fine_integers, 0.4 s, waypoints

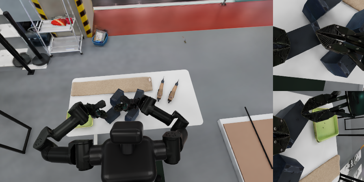R 419 116 130, 14 79 -60, 99 -17 1, 0. L 366 189 126, 12 -44 -89, -96 -27 0, 2. Camera -157 -48 1408, 50 -2 -87, -6 -100 -2
41925,11621,12974,-18237,-15409,-9247,0,36599,18929,12560,22334,-17020,5378,226

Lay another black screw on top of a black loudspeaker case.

41827,11527,12684,-18291,-15408,-9140,0,36669,18790,12723,22302,-17043,5426,1672
